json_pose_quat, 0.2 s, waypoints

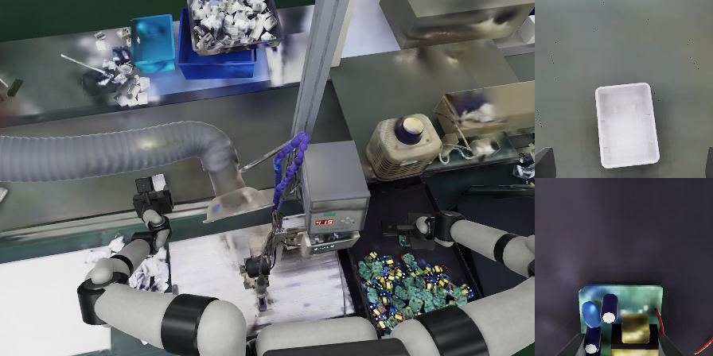R 280 -378 39, 0 -1 -100, 98 -18 1, 28. L 519 393 44, 88 9 -46, 9 -100 -1, 63. Camera 24 81 1063, 44 -4 -90, -10 -100 0
{"right": {"position": [0.280, -0.378, 0.039], "rotation": [0.007, 0.768, 0.640, -0.003], "gripper": 0.028}, "left": {"position": [0.519, 0.393, 0.044], "rotation": [0.028, -0.855, -0.037, -0.517], "gripper": 0.063}}

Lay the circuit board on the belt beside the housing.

{"right": {"position": [0.281, -0.376, 0.039], "rotation": [0.003, 0.768, 0.640, -0.001], "gripper": 0.000}, "left": {"gripper": 0.064}}
